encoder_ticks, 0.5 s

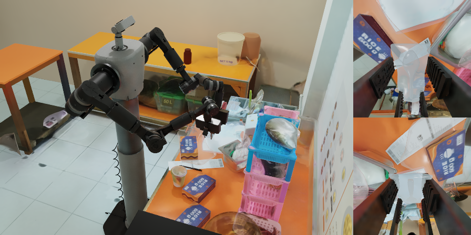R joints -42 99 56 -68 30 103 140, 534 -2 202, 3 22 -97, -99 15 0, 33. L joints -132 -98 143 -80 -38 100 -143, 545 69 197, -3 -22 -98, 99 -15 0, 47. Camera 861 -1478 1359, -28 78 -56, 94 34 0
1571,3174,2681,1272,2391,3216,3638,33,550,936,3676,1134,1611,3190,419,47

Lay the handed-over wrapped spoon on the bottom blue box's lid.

1578,3153,2675,1247,2417,3233,3649,28,530,939,3666,1110,1593,3221,405,48
